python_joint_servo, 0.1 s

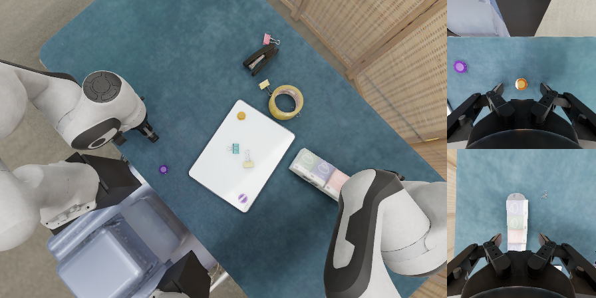R joints -8 25 4 -107 -2 132 23, 634 -291 137, 0 1 -100, -94 -33 0, 85. L joints 3 0 0 -173 -1 169 134, 279 263 19, -7 0 -100, -7 100 0, 85. Camera 376 -20 841, 7 8 -99, 78 -62 0
right.servo_j([-0.136, 0.429, 0.075, -1.876, -0.033, 2.305, 0.399])
right.gripper.move(0.085)
left.servo_j([0.050, -0.003, -0.004, -3.027, -0.015, 2.958, 2.341])
left.gripper.move(0.085)

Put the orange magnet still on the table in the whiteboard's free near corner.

left.servo_j([0.048, -0.025, -0.009, -3.044, -0.019, 2.961, 2.343])
